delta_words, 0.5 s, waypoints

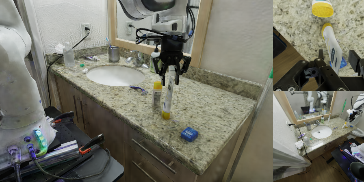R 128 244 563, 3 98 -18, 99 0 14, 48. Camera 388, 1 45 89, 100 -2 0

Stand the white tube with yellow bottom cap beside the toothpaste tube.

R down 14 near 5 tipaway 0 open 1
